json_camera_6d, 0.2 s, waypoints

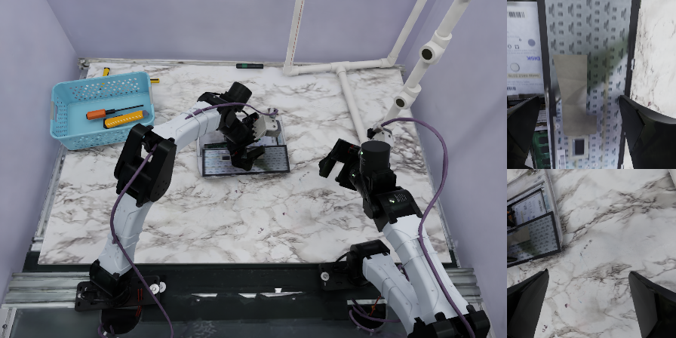R 220 -4 934, -12 -44 89, 92 30 27, 88. L -17 -43 1076, 53 42 74, 12 82 -55, 88. Camera 964, 4 -48 -87
{"right": {"position": [0.220, -0.004, 0.934], "rotation": [0.382, -0.846, -0.373, 0.917, 0.296, 0.267], "gripper": 0.088}, "left": {"position": [-0.017, -0.043, 1.076], "rotation": [0.836, -0.388, -0.389, 0.124, 0.823, -0.554], "gripper": 0.088}}

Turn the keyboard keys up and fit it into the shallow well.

{"right": {"position": [0.220, -0.004, 0.934], "rotation": [0.381, -0.846, -0.373, 0.917, 0.296, 0.266], "gripper": 0.088}, "left": {"position": [-0.020, -0.045, 1.070], "rotation": [0.839, -0.390, -0.380, 0.132, 0.822, -0.554], "gripper": 0.088}}
